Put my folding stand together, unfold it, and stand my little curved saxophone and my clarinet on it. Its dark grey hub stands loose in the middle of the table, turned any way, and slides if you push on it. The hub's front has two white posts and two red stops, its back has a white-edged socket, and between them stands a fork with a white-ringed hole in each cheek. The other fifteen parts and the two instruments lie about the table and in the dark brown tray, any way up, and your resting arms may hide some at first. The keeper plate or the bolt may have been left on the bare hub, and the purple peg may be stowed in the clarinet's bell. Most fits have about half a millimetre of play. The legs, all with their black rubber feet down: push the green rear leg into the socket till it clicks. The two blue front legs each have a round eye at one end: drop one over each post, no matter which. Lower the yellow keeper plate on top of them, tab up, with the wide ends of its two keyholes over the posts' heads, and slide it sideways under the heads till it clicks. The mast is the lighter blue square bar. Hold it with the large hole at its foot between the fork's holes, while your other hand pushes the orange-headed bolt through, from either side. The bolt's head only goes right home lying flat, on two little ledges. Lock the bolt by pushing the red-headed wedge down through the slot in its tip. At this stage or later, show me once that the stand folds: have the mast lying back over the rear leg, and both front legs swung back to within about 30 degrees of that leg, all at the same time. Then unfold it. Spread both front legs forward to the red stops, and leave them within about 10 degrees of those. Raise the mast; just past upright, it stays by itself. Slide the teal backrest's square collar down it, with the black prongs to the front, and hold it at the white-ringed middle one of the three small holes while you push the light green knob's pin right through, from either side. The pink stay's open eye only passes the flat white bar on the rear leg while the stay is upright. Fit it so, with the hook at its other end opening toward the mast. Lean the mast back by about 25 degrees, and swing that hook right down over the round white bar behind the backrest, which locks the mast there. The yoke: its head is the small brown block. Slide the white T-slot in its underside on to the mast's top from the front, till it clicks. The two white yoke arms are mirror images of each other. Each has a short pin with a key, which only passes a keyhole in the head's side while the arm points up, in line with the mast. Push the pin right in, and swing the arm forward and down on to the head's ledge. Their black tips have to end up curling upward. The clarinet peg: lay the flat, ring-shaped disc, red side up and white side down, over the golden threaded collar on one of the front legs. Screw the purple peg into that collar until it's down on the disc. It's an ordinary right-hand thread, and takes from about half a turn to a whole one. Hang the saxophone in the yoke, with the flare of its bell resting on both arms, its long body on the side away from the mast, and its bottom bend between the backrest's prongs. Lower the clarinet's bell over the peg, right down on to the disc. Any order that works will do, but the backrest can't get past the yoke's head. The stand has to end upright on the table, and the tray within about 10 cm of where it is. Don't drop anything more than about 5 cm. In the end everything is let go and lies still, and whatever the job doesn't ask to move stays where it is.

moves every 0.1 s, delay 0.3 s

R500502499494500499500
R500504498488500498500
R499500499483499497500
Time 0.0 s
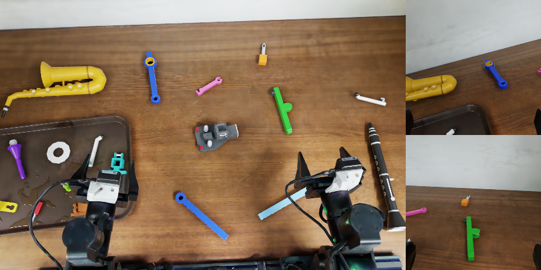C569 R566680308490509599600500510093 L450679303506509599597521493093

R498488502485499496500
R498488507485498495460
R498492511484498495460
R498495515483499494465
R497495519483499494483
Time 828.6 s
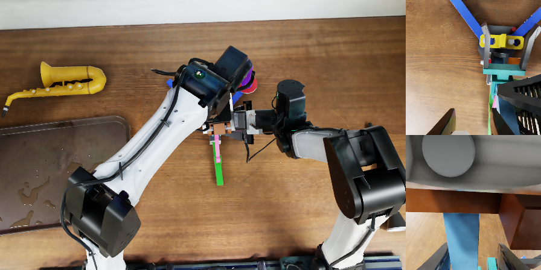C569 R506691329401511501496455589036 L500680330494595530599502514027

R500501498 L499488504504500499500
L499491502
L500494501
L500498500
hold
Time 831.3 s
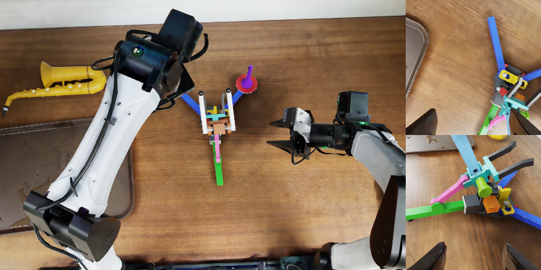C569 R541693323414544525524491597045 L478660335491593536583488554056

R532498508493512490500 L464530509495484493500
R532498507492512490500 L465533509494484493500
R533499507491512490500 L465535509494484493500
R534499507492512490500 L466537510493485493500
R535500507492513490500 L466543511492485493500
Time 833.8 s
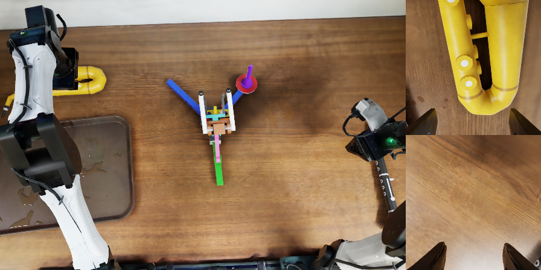C569 R596699318473595518585514551045 L411701367490596525495475597056

R540514494481520486500 L499520496496496495500
R537514494482520487500 L500520495496497495500
R529511496486516489500 L499518496496497496500
R526509496488514490500 L500512496497498497500
R524508497489513490500 L500505498
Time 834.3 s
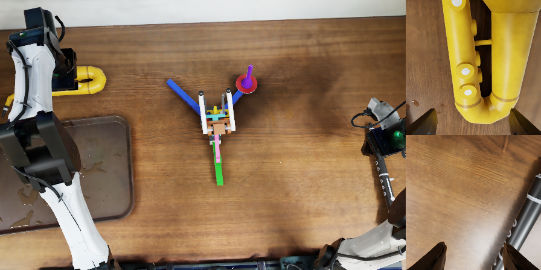C569 R607703316489599501595510530045 L410704367491597524489475596056

R523509497489512490500
R519509498490511492500
R517508498491510493500
R516508499491509493500
R516509499491509492500
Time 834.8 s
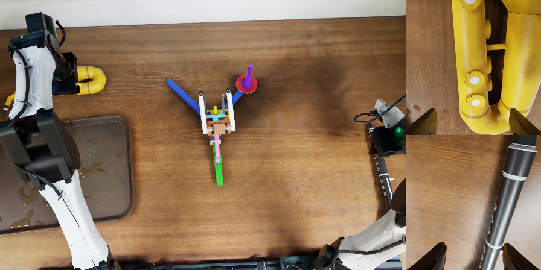C569 R613706314498599489599504515045 L410708366494598521486478597056

R516510499491509492500
R513508500492507494500
R511505501494505495500
R509504502496503496500
R508503502497502497500
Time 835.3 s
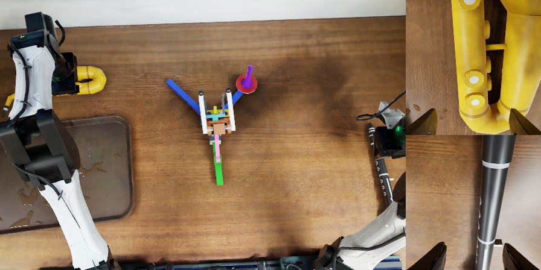C569 R617708313503598480600498505045 L409708366494598521486478597056

R507503502497502497500
R507504502497501498500
R505504502498501498500
R503502501
R502500501
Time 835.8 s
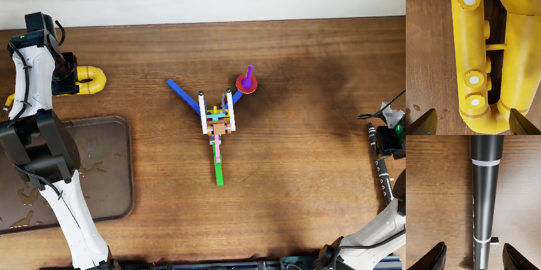C569 R618709313504597478600496502045 L409708366494598521486478596056

hold
hold
hold
hold
hold
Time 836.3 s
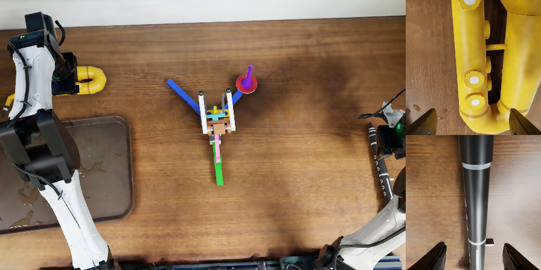C569 R619709313506597476600494502045 L409708366494598521486478597056

R502509495501499500500 L500510502500501500489
R503517492501498500500 L500517503500501500489
R501518490 L500519501500502500494
R500517487498497501500 L501521499
R501517488 L502522496497502499500
R501514488 L502519495497502499500
R500513488 L502519496497502499500
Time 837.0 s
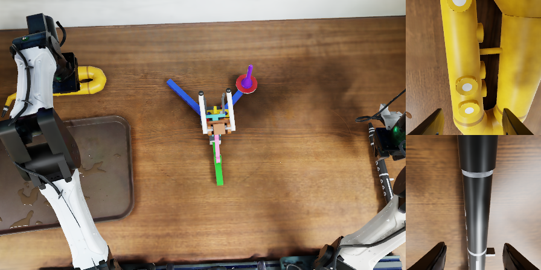C569 R619713313507597478600494503045 L409710368493597523486476596045

R501514489 L502517497
R500515488 L501518497
R500515488 L501518497
R500515488 L501518496
R500515489 L502518496
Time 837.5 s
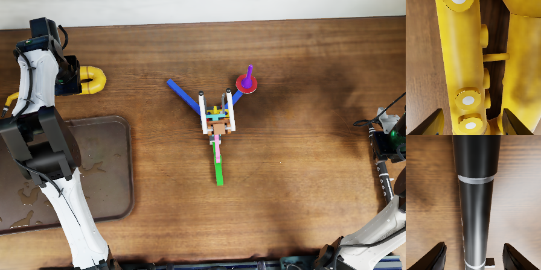C569 R620716312508597478600493504045 L409714369494597522486477596045

R499513488 L502517495
R499510489 L502515494
R500508490 L503512494
R500507491 L503511494
R500507491 L503511494
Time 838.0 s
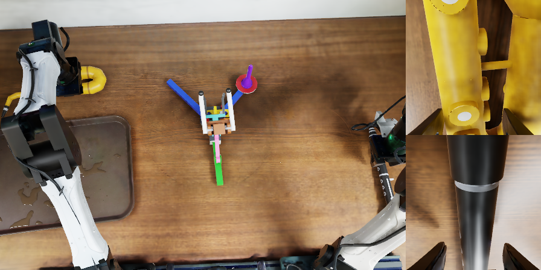C569 R620720311508597478600493504045 L408717370494597523486477596045

R499507491 L503511494
R499505493 L502507495
R500502496 L501503498
hold
hold
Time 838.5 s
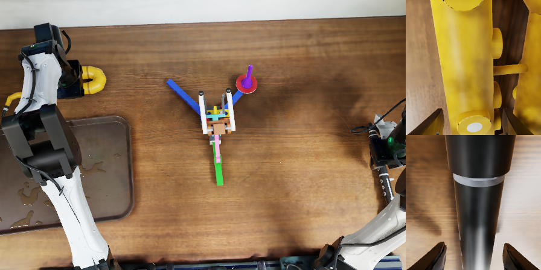C569 R620721309507597477600494504045 L409719368494598521486478597045

hold
hold
hold
R500500500500500500465 L500500500500499500475
R500500500500500500465 L500500500500499500475
R500500500500500500483 L501500499500499500486
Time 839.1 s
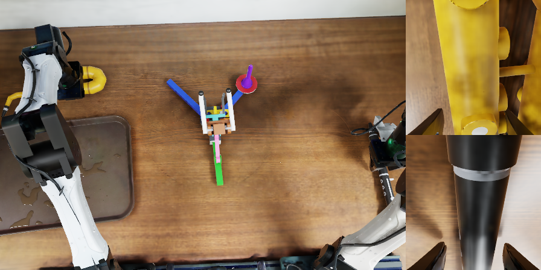C569 R620721309507597476600494505045 L409720368495598520487479597045

R499500500500500500488 L501500499500499500486
R499500501501500500488 L501500499500499500486
R499500500500500500488
hold
hold
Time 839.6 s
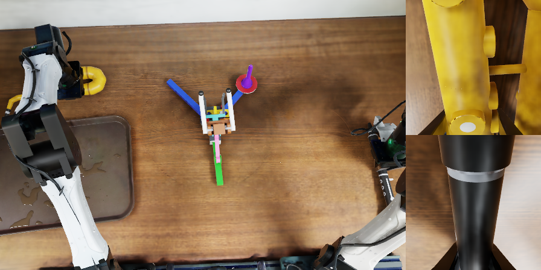C569 R620721308507597476600494505022 L409720368494598521487478597035

hold
hold
R499488500 L501488499
R499477499 L500476499500500500490
R498468503504499500490 L502468501503504500490
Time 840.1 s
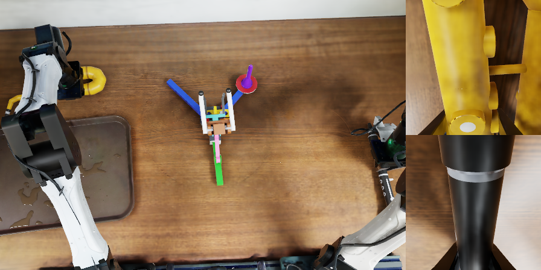C569 R620721308507597476600494505022 L409720368494598521487478597035

R499460509509499500490 L502461506506508500490
R498455521519498500490 L505458510511514499490
R494453527525497501490 L508454512515520499490
R488454531528495503490 L511452513518524499490
R481457530528494504490 L511450513519526499490
R474461529526494506490 L513452513519527500490
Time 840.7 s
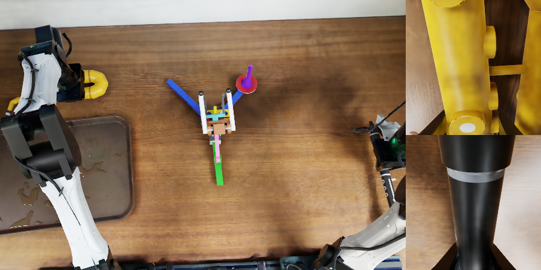C569 R618714308505598480600496506022 L411719365499598518492482598035

R471462530525494507490 L514453512519527500490
R476469524519496506490 L510458512516521501490
R473469525519495506490 L512458512517520501490
R472467527521495505490 L514457513518521501490
R474468525519496505490 L513457512516519501490
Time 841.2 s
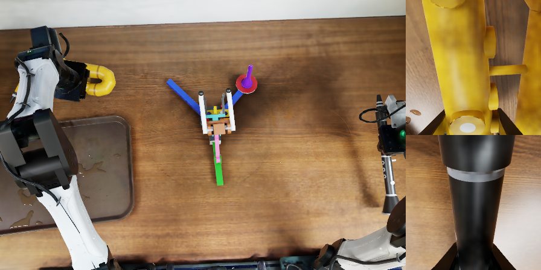C569 R613701318502599512600497508022 L418713366510595530517469593035

R472465525519497505490 L514455513518520502490
R470464527520497506490 L517454514519521502490
R471466525519497506490 L517456512518519502490
R469464526519497507490 L519455513519520502490
R468463527519497507490 L521455513519520502490
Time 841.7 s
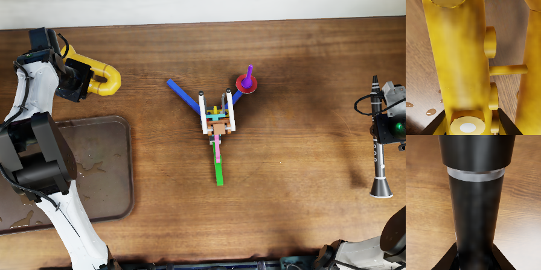C569 R606693327497595532599498513022 L422710367518591537533459585035

R468465525518497507490 L521456512518520501490
R467463525519497507490 L524455513519521501490
R467462525519497507490 L526454513520521502490
R468463523518497507490 L525454512520520502490
R467463523518497507490 L526453512521520502490
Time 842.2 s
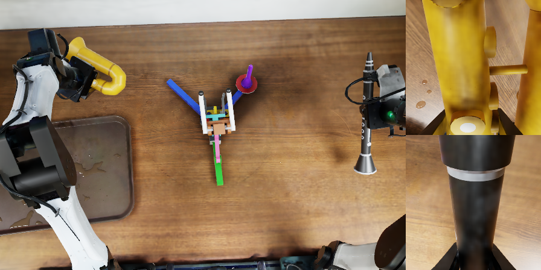C569 R598684337492585552599499517022 L427706367526587542547450573035

R466462523518497508490 L526453512521521502490
R467463522517496508490 L526455510520520502490
R466462521517496508490 L527454510521521502490
R466461522518496507490 L529453510522521502490
R467462519517496507490 L527453510521520502490
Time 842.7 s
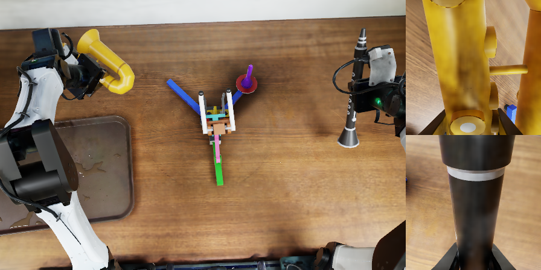C569 R588675349487571569598498520022 L434702368534581547559442556035

R468461519517496507490 L529453509522520501490
R468460519517496508490 L529453509523520501490
R469463518516496507490 L528454508521519501490
R469466518516496507490 L529453507522520502490
R469468519516496507490 L530452507523521502490
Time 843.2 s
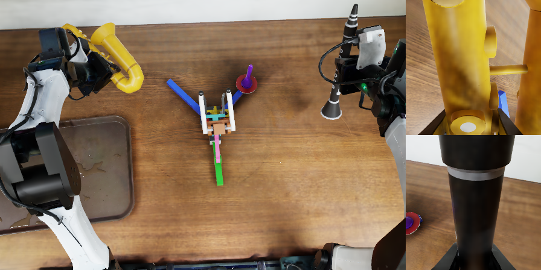C569 R579665360482553583597497523022 L442698370543575551569436536035

R473474518513496507490 L528452507522519502490
R476481516510497507490 L529453506522519501490
R480483515509497506490 L527454506522518501490
R481482513508497505490 L525455504521517501490
R484483511507498504490 L523456504520515501490
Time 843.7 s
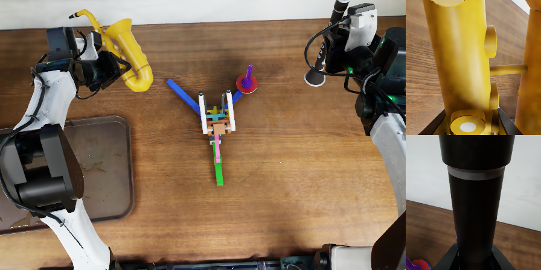C569 R568652369475530592596496527022 L450694371551568552574434514035

R488485507505498504490 L518457504517512501490
R491485504504499503490 L518457504517511500490
R494485503503499502490 L518457504517511500490
R494486502503499502490 L519457504518512500490
R494486502503499502490 L519457503517512500490
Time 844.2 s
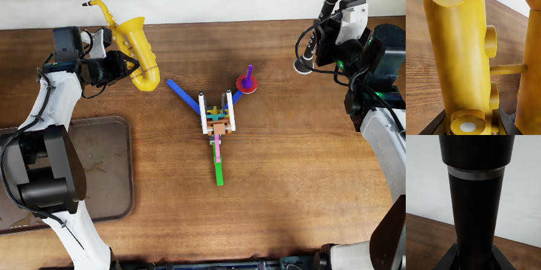C569 R564650373472522593595497530022 L455692371557563553575434498035

R494485502503499502490 L519458503517512501490
R495486502503499501490 L518457503517512501490
R497486502503500501490 L517458503517511500490
R499489502503500500490 L514458504516509500490
R500493501 L511460503514507500490
